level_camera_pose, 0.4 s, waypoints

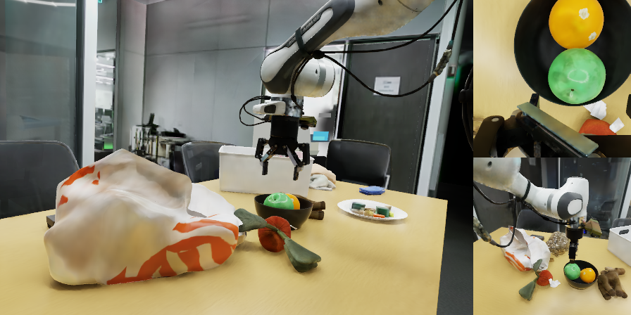R 132 155 859, 0 100 0, 86 0 -51, 88. Camera 296, 1 12 99, 100 -8 0
R533539465500600500586500449088

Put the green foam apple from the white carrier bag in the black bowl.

R533529464501600499586499450088
